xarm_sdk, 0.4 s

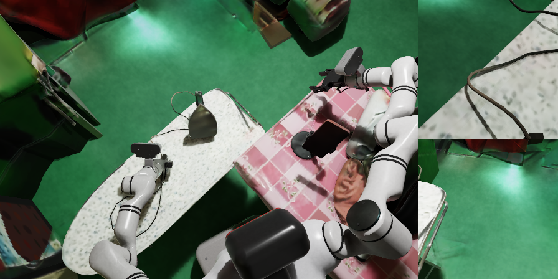R 429 -515 180, 52 25 -82, 48 -88 3, 64. L 449 120 32, 32 -28 -91, -52 -85 8, 16. Camera 155 70 1211, 24 -12 -96, -45 -89 0
right.set_servo_cartesian([429.4, -514.8, 179.8, 177.7, -35.0, 29.7])
right.set_gripper_position(850)
left.set_servo_cartesian([448.6, 120.0, 31.6, 175.1, -24.7, -29.3])
left.set_gripper_position(206)

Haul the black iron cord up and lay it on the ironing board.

left.set_servo_cartesian([457.0, 101.8, 29.2, 172.1, -24.9, -12.4])
left.set_gripper_position(0)
